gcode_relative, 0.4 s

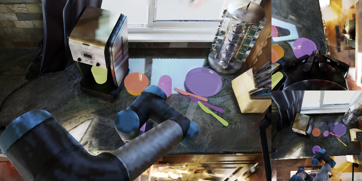R 337 -78 65, 25 -4 -97, -95 17 -25, 3. Camera -85 -101 997, 58 1 -81, 2 -100 0

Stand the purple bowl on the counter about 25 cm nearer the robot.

G91 G1 X-0.1 Y-0.3 Z6.1 A-0.1 B-0.1 C0.0 S43.0
